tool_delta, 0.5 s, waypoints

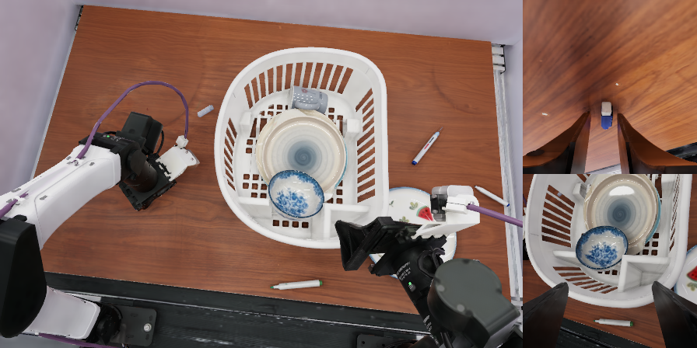R 166 528 63, -25 49 83, 93 37 6, 87. L -268 761 150, -1 100 -2, 61 -1 -79, 28. Camera 778, 0 96 26, 100 0 0

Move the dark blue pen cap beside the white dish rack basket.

R500500500 L495501507500500500499
